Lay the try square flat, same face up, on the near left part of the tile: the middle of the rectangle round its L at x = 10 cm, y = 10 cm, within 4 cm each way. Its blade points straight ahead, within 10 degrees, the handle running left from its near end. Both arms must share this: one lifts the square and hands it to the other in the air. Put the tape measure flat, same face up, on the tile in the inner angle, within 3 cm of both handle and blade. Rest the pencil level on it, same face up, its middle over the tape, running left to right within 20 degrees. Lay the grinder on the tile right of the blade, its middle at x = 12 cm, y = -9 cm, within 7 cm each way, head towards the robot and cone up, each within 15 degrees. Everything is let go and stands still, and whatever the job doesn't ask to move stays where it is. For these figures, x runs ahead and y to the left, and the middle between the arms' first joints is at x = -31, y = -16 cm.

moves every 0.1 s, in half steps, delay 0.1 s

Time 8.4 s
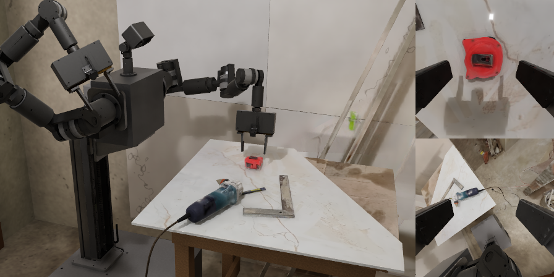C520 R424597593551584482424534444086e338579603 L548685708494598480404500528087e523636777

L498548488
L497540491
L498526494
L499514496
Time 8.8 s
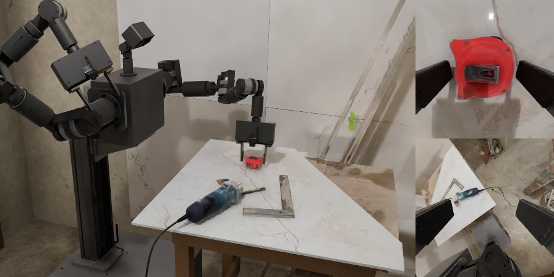C520 R424597593551584482424534444086e338579603 L548694706494598480404499528087e521642775

L499506498500498500462e491510486
L500502500500498500462e491510486
L500502500501500502480
L500500500500500500480
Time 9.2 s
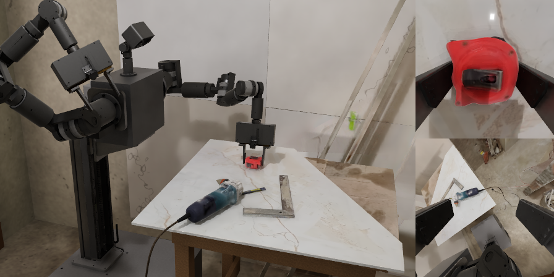C520 R424597593551584482424534444086e338579603 L548695705494598479404500527069e520644774

L500500500500500500480
L500500500
hold
hold
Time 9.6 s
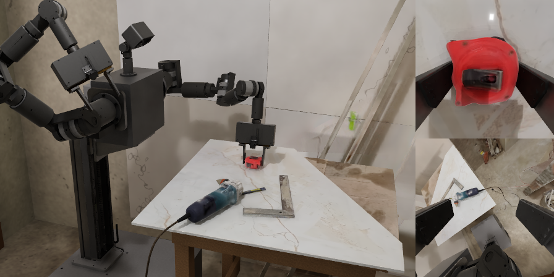C520 R424597593551584482424534444086e338579603 L548695705494598479404500527069e520644773

hold
R511508502498498501479 L500494500
R524516502498496501479 L500488500
R551534505496490501492 L491476512
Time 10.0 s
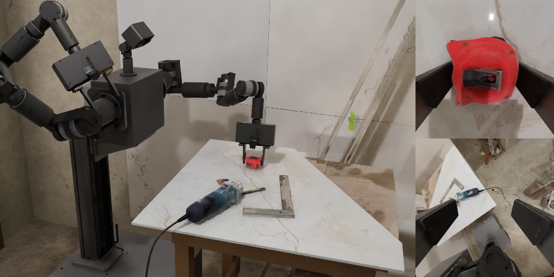C520 R426598593551584482425533443070e339578602 L548695705494598480404500527069e520644774

R573550507494484502500 L485466523
R590562508492482503500 L472466551
R599570509492480503500 L461468574
R603572509492480503500 L451478594
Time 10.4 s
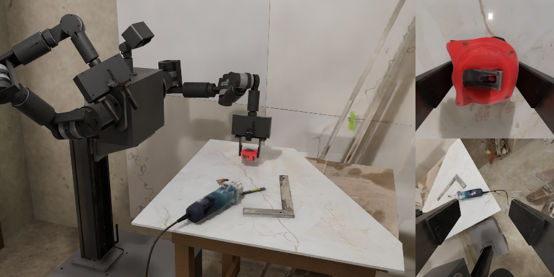C520 R442609595552584484431530433066e344575599 L543688713494598480404500527069e522646780

R603572507492480503500 L444486603
R601572508492480503500 L444494608
R602572510492480503500 L444496608
R603574509490480502500 L448502598
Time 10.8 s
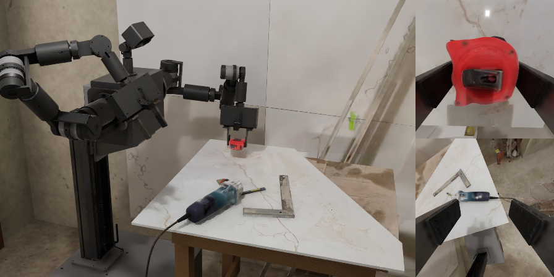C520 R465624596553584487442525422066e358568597 L531685734494598480404500528069e524656795

R602574510490480502500 L452506585e502518580
R602574510491480503500 L466508559e508498574
R602574510492480503500 L481506537
R602576510492480501500 L493502515
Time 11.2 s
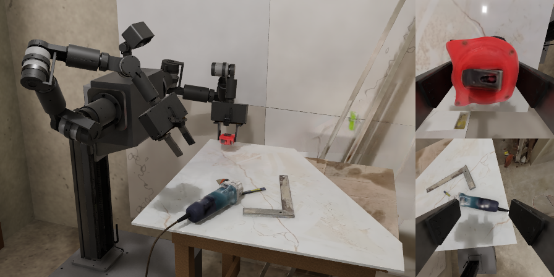C520 R487639599554584489454519413066e380561597 L522686750494598481404499528069e524660808

R601574508490480502500e621498517 L499500504
R601574508490478502500 L500500500e511478524
R600576510492480503500 Le512474527
R600578510492480503500
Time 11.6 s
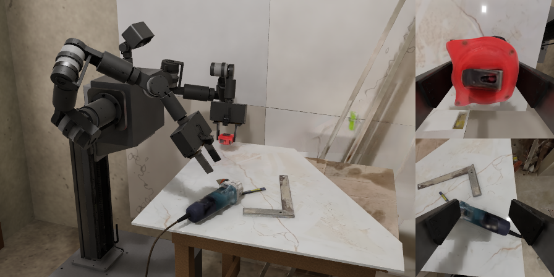C520 R509654600555583492468512406066e405562599 L522686751493598481404499528069e524659812

R600578512490478502500
R600578510490480502500
R599580509492480501500 Le508480521
R586576509494482500500 Le508480521
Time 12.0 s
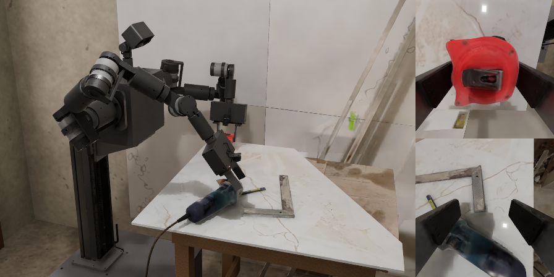C520 R530670602555583494482505402066e429572599 L522686751493598481404499528069e525658813

R576570509494484500500
R553548506494488500500
R532532505496494501500
R514514503
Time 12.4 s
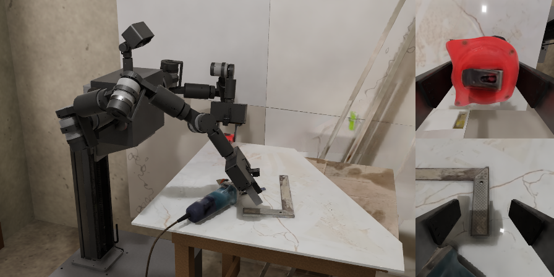C520 R544682603556583496492501400066e442585598 L522686752493598481404499528069e525657815

R503506501
hold
hold
hold
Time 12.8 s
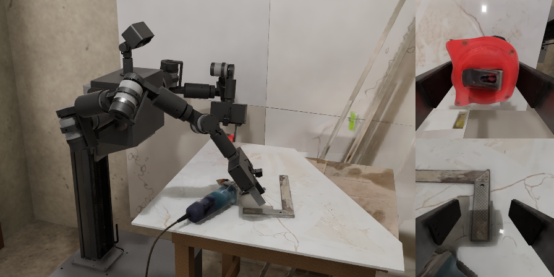C520 R546682603556583496493500400066e444586599 L522687752493598481404499528069e525656815

hold
R503506501 L500506500
R505512502 L500514500
R510524505 L500526500
R515532505 L501534502501500497490
R517538506 L501532502
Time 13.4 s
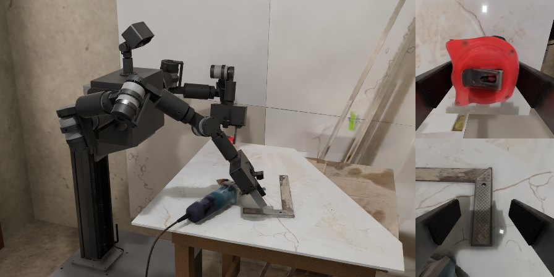C520 R547686604556583496493500400066e446589600 L522690751494598481404499527069e525658816

R519542506 L500528500
R518536504 L500518500500500500518
R515528501 L500510500500500500518
R511516500502500499460 L500504500500500500508
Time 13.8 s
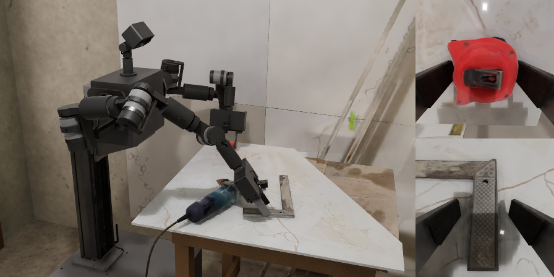C520 R551694604556583496493500400066e450594601 L522695752494598481404500527082e523661818

R504510501502500499460
R502504499500502500475 L501490504
R500500500500500500480 L502480506
R501500502500500500480 L503462508
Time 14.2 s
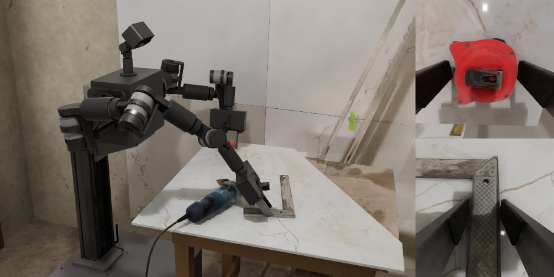C520 R552695605556583496493501400040e452596602 L522694752494598481404500528086e523660818

R501500502500500500480 L502450510
L503458508
L502472506
L501486502
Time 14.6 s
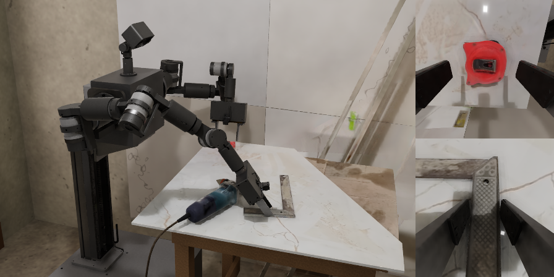C520 R552695605556583496493501400040e452596602 L523685753495598480404500528086e525656817

Le503490508
Le503494508
hold
hold
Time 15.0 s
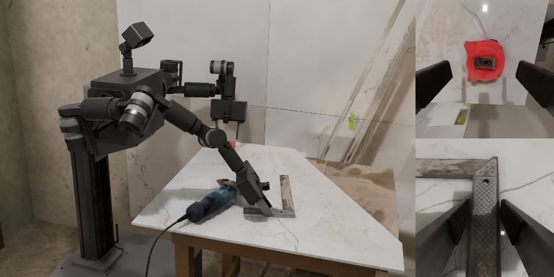C520 R552695605556583496493501400040e452596602 L523684754495598481404500528086e526654817

hold
R500492500 L501486496500498500474
R500484500 L501468491500496500474
R494456506 L503440467500492500490
